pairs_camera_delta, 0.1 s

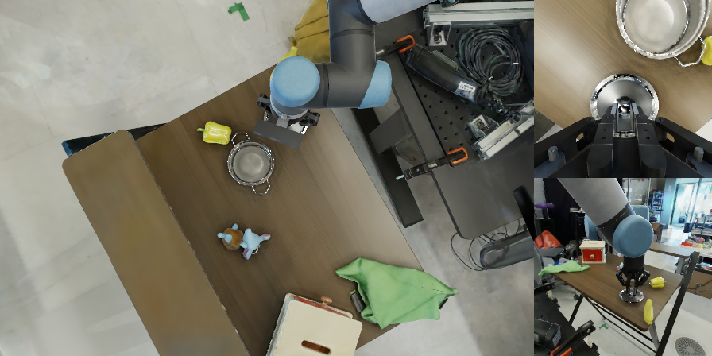R 43 -131 1080, 0 8 100, -94 -33 2, 16. Camera 1105, 0 -8 -100

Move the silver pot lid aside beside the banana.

position x=+1 y=+0 z=+11 rotation rx=+0.0 ry=+0.4 rz=+0.0 grip=-16
